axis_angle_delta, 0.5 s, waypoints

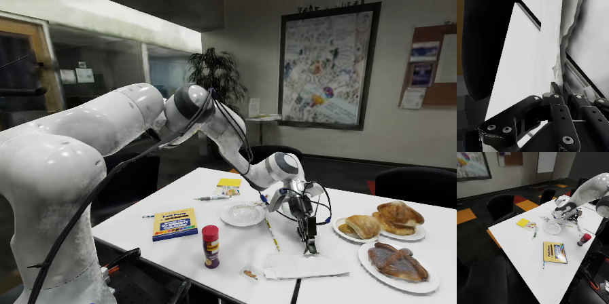R 506 -328 31, -66 -49 -57, 44 37 -82, 9. Camera -104 -452 522, 79 55 -29, 56 -83 -3

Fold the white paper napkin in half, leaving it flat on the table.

position: -0.1 0.0 0.1; rotation: -0.09 0.84 0.53 0.2; gripper: 0.0
